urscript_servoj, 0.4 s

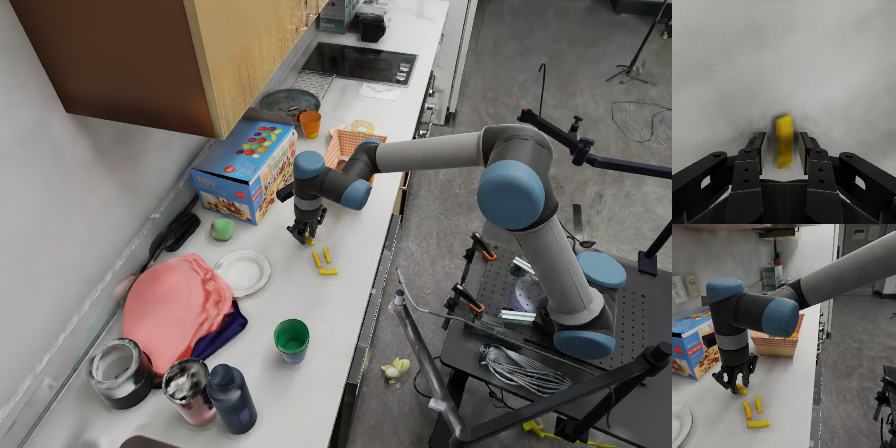R joints -170 -53 78 -120 -92 20, 705 245 219, 10 -2 -100, -18 -98 0, 30. Camera 141 890 1188, 39 -55 -73, -81 -58 0
servoj([-2.9757, -0.9198, 1.3558, -2.1016, -1.6063, 0.3487])
rq_move(165)

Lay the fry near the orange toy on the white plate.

servoj([-2.9775, -0.9174, 1.3609, -2.1087, -1.6063, 0.3486])
rq_move(173)
